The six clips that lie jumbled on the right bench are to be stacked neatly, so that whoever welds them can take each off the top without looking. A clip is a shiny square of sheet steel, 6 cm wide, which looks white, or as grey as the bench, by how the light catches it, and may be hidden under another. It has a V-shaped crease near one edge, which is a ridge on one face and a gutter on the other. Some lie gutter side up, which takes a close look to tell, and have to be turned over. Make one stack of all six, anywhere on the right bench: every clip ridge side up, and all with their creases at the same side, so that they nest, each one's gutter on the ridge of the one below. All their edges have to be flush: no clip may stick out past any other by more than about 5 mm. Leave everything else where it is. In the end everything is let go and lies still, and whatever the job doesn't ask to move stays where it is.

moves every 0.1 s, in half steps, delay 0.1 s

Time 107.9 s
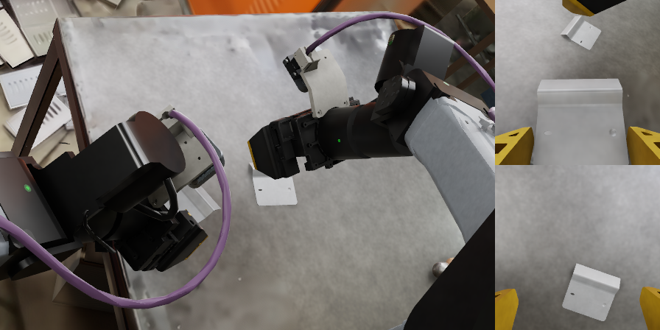C555 R581661349484595526590503543081 L546659317566565537557487419059

R543562497448560480500 L475576493512516536500
R524556481463540486500 L482546498506508519490
R513550477477524491500 L488528499503502510490
R502534478485514494500 L490518497499500506504
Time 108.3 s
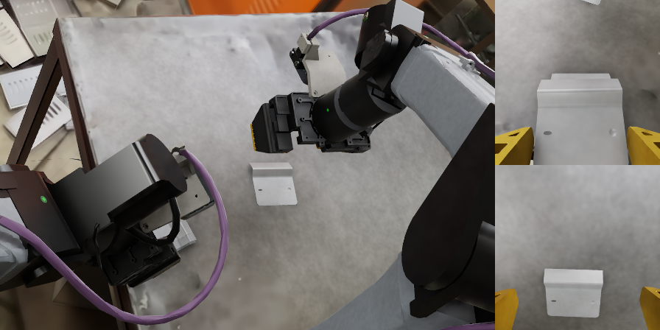C555 R587669351495599511598502521081 L544666317560571536552499415059

R498524482488508497500 L490518497
R496522483490504497500 L490518495498500504490
R496522483492502499500 L490518495
R496522483492502499500 L490518495498498504504
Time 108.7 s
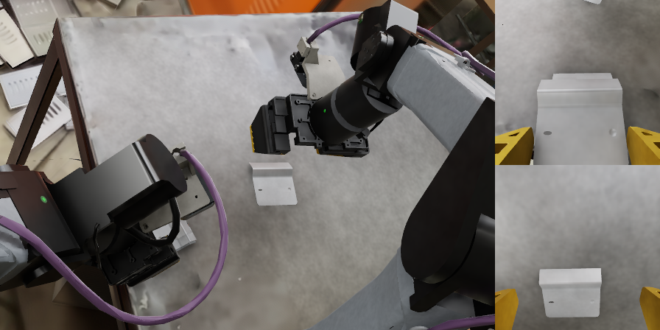C555 R587670351497599510598502518081 L544666317560571537552500415059

R496520483492502499500 L490518495
R496520483492502499500 L492518495496498504490
R496516485494500499500 L494514495
R499510490 L496510498498500502504
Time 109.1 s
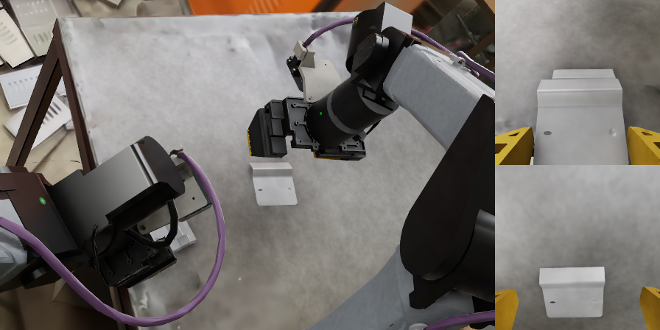C555 R586672349497600507598502518081 L544668317559572536553500415059

R500504496 L496506498
L498504498498500500490
hold
L500498500500500500504
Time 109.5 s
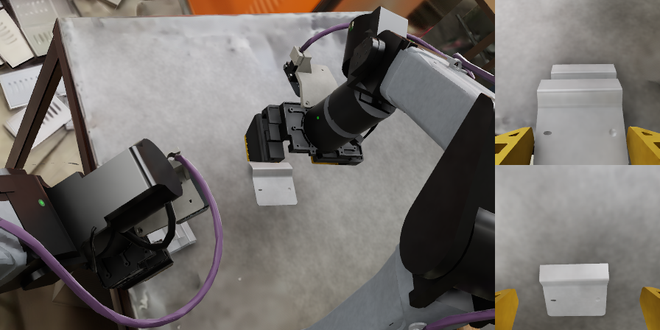C555 R586672348497600506598502518081 L543669316558573536553500415059

hold
R496512498498498496506 L513498507503500492490
R492526495495494491506 L527500515508502485490
R491534491491494493500 L536506520510502481504
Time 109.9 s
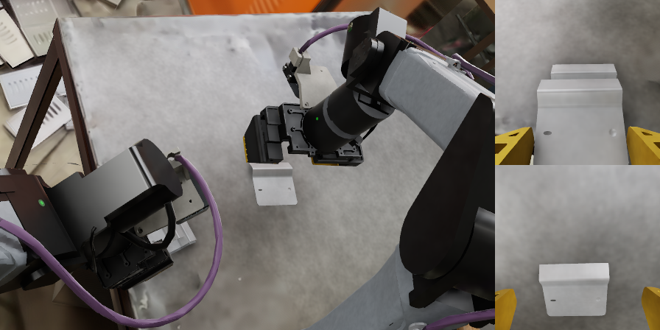C555 R586674347498600505598501519086 L544669317559572536553500415059

R495534491491496493500 L540508520512502479500
R501526494492500495500 L534506518510502483490
R502520496494500497500 L529504513508502485490
R504512498494502499500 L521504508505502490490
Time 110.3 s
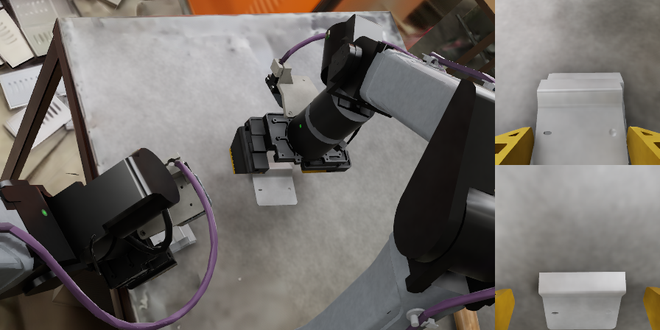C555 R585678346500600500598500521086 L546674319562569538553500415059

R506508497 L515506506503502492504
R504502498 L512502503501502494500
R506498501 L510500501500502496490
R506498501 L508498501
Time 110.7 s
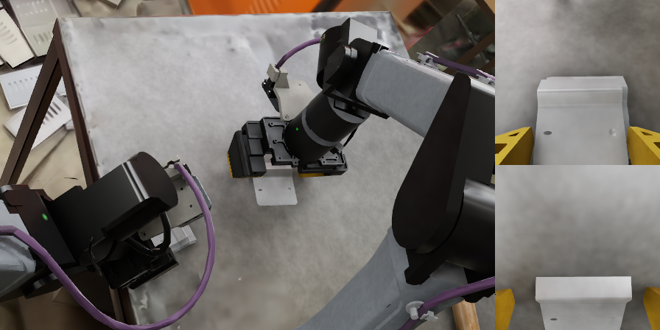C555 R585680346500600498598500521086 L547675319563567539553500415059

R506498501 L508498501500502496504
R504498500 L508498501
R504498500 L508498501500502496490
R504498502 L506498501
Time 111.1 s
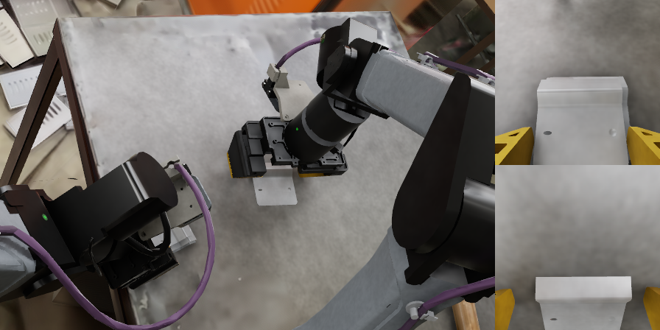C555 R585680346500600498598500521086 L548675319563567539553500415059

R504498502 L506496501500502498504
L506496501
L504496500500502498490
L504496500
